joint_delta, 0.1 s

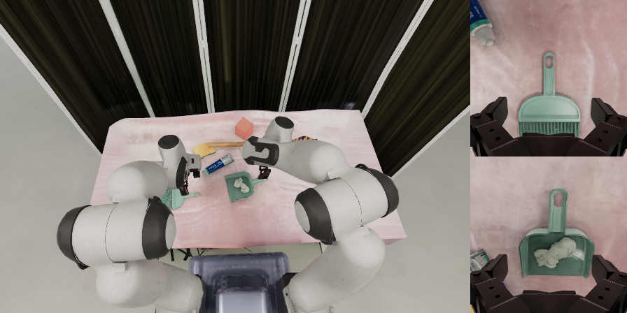R joints 21 8 -5 -136 23 143 31, 483 -76 141, -3 23 -97, -98 -20 -2, 85. L joints -18 -5 17 -153 1 148 38, 418 239 132, 0 -2 -100, -99 -11 0, 85. Camera -99 28 1200, 52 0 -85, -1 -100 0

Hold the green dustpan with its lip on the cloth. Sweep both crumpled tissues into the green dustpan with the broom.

R509494490494473491522501 L502497499502522491478501
